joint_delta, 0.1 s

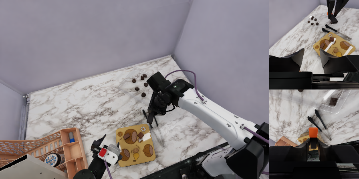R joints 18 95 83 -61 2 57, 321 -176 153, 27 5 -96, -60 -77 -21, 28. L joints -52 60 27 19 -9 14, 248 58 178, 73 -64 -25, -69 -67 -27, 64. Camera 125 -10 756, 50 -17 -85, -34 -94 -1

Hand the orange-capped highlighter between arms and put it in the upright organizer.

R559506527523530603472 L488535485581502529501
